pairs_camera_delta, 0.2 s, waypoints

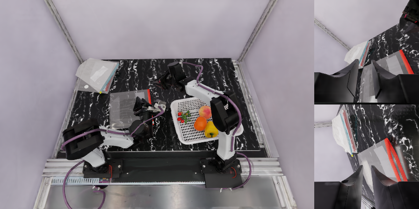R -1 -132 999, -49 -25 83, 55 65 52, 16. L -80 -25 844, -7 -92 39, 78 20 60, 27. Camera 948, -1 -51 -86

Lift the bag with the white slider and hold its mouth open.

R: position x=-10 y=+34 z=+12 rotation rx=-3.1 ry=-14.1 rz=-16.8 grip=+13 | L: position x=-15 y=+12 z=+4 rotation rx=-2.5 ry=-4.5 rz=-1.4 grip=-1
